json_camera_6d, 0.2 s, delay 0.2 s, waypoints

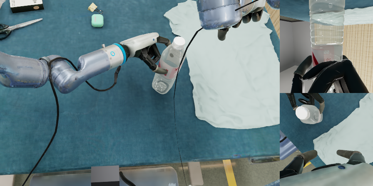R 212 -154 641, -19 49 85, 52 -68 51, 43, tips -4 94 122, -14 132 144, -27 84 109, -35 82 78, -49 87 64. L 79 -87 750, 91 41 3, 34 -80 50, 58, tips 26 82 128, 44 132 145, 49 71 97, 49 79 70, 61 81 55. Camera 722, 11 -49 -86
{"right": {"position": [0.212, -0.154, 0.641], "rotation": [-0.834, -0.538, 0.122, 0.517, -0.685, 0.514], "gripper": 0.043, "thumb": [-0.004, 0.094, 0.122], "index": [-0.014, 0.132, 0.144], "middle": [-0.027, 0.084, 0.109], "ring": [-0.035, 0.082, 0.078], "little": [-0.049, 0.087, 0.064]}, "left": {"position": [0.079, -0.087, 0.750], "rotation": [-0.232, 0.445, 0.865, 0.338, -0.797, 0.501], "gripper": 0.058, "thumb": [0.026, 0.082, 0.128], "index": [0.044, 0.132, 0.145], "middle": [0.049, 0.071, 0.097], "ring": [0.049, 0.079, 0.070], "little": [0.061, 0.081, 0.055]}}

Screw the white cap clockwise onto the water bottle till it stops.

{"right": {"position": [0.235, -0.155, 0.642], "rotation": [-0.852, -0.517, 0.089, 0.480, -0.701, 0.527], "gripper": 0.050, "thumb": [-0.003, 0.094, 0.122], "index": [-0.014, 0.131, 0.144], "middle": [-0.027, 0.084, 0.109], "ring": [-0.035, 0.082, 0.078], "little": [-0.049, 0.087, 0.064]}, "left": {"position": [0.079, -0.087, 0.749], "rotation": [-0.232, 0.440, 0.868, 0.338, -0.800, 0.496], "gripper": 0.013, "thumb": [0.026, 0.081, 0.129], "index": [0.044, 0.132, 0.145], "middle": [0.049, 0.071, 0.097], "ring": [0.049, 0.079, 0.070], "little": [0.061, 0.081, 0.055]}}
